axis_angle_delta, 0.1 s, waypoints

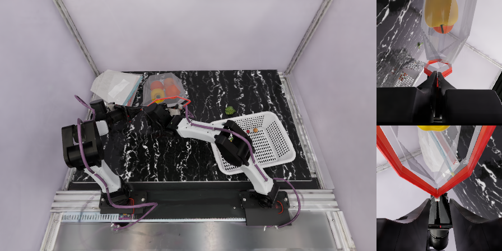R 376 221 149, 78 40 -48, -49 -9 -87, 32. L 399 257 137, 68 -66 -33, 51 10 85, 2. Camera -176 13 948, 51 1 -86, 0 -100 -1

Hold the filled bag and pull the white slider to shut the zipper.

right position: 0.9 0.4 -0.3; rotation: 0.40 -0.26 0.88 0.5; gripper: 3.2
left rotation: -0.40 0.88 0.26 0.4; gripper: 0.0
